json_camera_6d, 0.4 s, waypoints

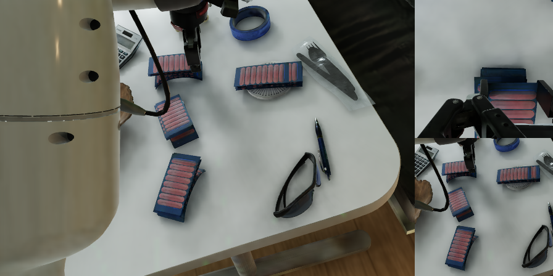R -25 -174 991, 10 60 79, 2 79 -61, 56. Camera 717, -25 -57 -78
{"arm": {"position": [-0.025, -0.174, 0.991], "rotation": [0.995, -0.079, -0.067, 0.023, 0.793, -0.609], "gripper": 0.056}}

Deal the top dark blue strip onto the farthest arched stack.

{"arm": {"position": [-0.023, -0.178, 1.004], "rotation": [0.994, -0.075, -0.081, 0.013, 0.807, -0.591], "gripper": 0.070}}
